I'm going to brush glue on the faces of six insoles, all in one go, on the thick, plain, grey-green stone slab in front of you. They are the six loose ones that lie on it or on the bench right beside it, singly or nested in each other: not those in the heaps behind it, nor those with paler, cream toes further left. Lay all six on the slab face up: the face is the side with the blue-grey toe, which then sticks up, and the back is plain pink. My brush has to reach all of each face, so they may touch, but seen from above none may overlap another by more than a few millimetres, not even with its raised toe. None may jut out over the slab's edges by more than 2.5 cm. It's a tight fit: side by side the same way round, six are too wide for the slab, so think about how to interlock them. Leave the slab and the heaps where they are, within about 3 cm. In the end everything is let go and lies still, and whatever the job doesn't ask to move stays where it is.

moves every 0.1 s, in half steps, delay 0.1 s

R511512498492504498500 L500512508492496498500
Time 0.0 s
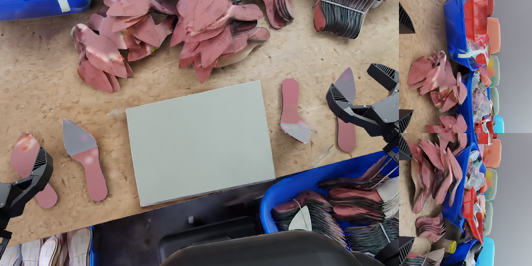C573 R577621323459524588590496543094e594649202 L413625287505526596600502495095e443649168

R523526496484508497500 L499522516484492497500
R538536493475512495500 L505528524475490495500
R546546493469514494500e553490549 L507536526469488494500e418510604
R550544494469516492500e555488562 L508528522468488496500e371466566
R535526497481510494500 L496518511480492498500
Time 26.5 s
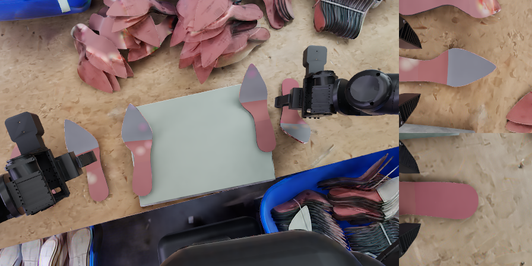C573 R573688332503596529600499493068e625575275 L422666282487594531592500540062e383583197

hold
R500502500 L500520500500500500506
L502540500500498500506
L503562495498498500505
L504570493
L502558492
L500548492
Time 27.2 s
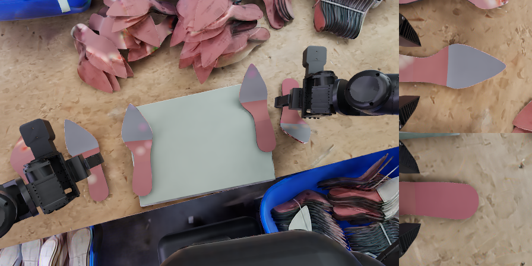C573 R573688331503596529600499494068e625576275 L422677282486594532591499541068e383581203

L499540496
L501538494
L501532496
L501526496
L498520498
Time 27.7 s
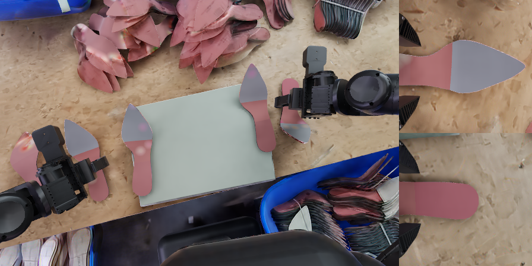C573 R573688331503596529600499494068e625576275 L422686282486594532591499541068e383580209

L500512498
L500510498
L500512498
L500514498
L500514498
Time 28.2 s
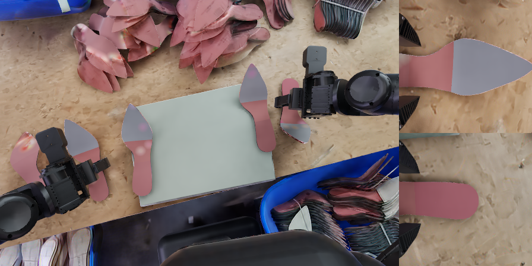C573 R573688331503596529600499494068e625576275 L422688282486594532591499541068e383581211

L500512500
L500508500
hold
hold
hold
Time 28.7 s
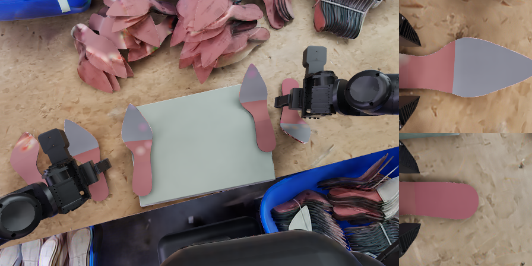C573 R573688331503596529600499494068e625576275 L422690281486594531591500541068e384581212

hold
R500502500500500500460 L500500500500500500460
R500502500500500500460 L500500500500500500460
R500500500500500500468 L500500500500500500467
R500500500500500500480 L500500500500500500480
R500500500500500500480 L500500500500500500480
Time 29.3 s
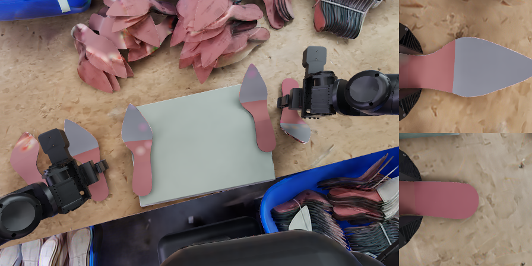C573 R573689332503596529600499494049e625576276 L422690281486594531591500541048e383581212

R500500500500500500480 L500500500500500500480
L504474501
L505448503
R500498500 L518432512502504500490
R500494500 L529428516502508500490
R500492500 L535428517502508498490
R500494500 L524452513
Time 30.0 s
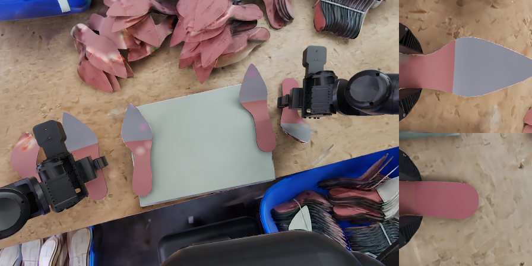C573 R573688332503596529600499494049e625575275 L426678282487594531592500538048e383578209

R500496498 L531462517502506500490
R500494498 L546460515500510500490
R500492498 L556450524502514500490
R500494500 L538466516500508500490
R498494500 L541472518500510500490
